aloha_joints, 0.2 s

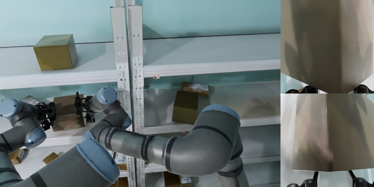R joints -31 -116 -81 -26 83 -57, 564 324 76, 47 56 -69, 74 18 65, 48. L joints -41 -77 -121 -41 62 119, 515 497 75, 66 4 -75, -74 -18 -65, 47. Camera -181 -5 696, 83 4 -55, 3 -100 -2
[-0.716, -1.338, -2.106, -0.714, 1.079, 2.084, 0.54, -0.541, -2.033, -1.418, -0.455, 1.455, -0.999, 0.55]

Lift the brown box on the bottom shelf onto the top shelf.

[-0.722, -1.271, -2.138, -0.744, 1.084, 2.060, 0.53, -0.538, -1.985, -1.478, -0.435, 1.471, -1.007, 0.54]
